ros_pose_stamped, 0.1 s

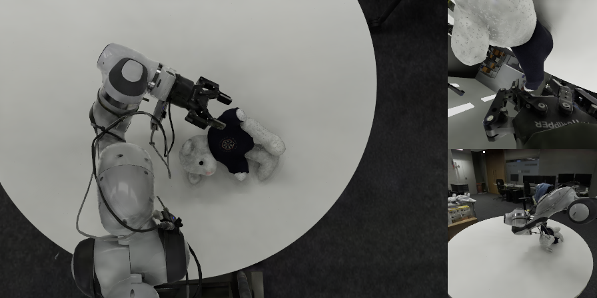R 659 -181 137, -40 -86 -32, 86 -23 -46, 80. Camera 419 -162 1243, 13 0 -99, -4 -100 0
pose: {position: {x: 0.6593, y: -0.1808, z: 0.1365}, orientation: {x: 0.555, y: 0.594, z: -0.554, w: 0.182}}
gripper: {position: 0.0804}

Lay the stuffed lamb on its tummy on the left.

pose: {position: {x: 0.6526, y: -0.1917, z: 0.1349}, orientation: {x: 0.562, y: 0.595, z: -0.541, w: 0.193}}
gripper: {position: 0.0803}
